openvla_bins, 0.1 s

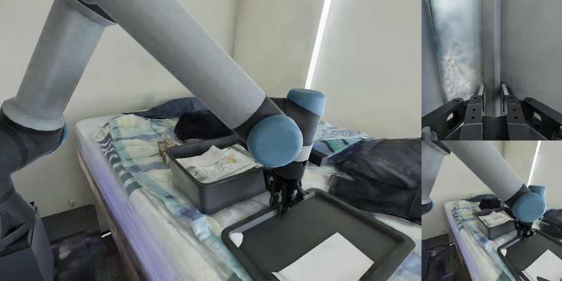R 182 173 546, -7 91 41, 51 39 -77, 21. Camera 422, 6 -92 -38

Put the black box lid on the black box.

128 124 126 133 127 130 0
